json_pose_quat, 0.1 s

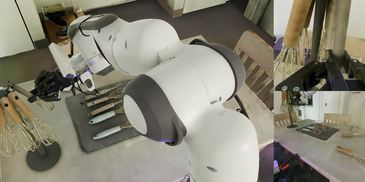R 566 345 320, -10 95 -30, 99 14 10, 18. Camera -28 204 958, 59 -24 -77, -37 -93 0
{"arm": {"position": [0.566, 0.345, 0.320], "rotation": [0.418, -0.507, -0.627, -0.418], "gripper": 0.018}}

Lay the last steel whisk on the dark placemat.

{"arm": {"position": [0.552, 0.327, 0.327], "rotation": [0.322, -0.556, -0.640, -0.421], "gripper": 0.000}}
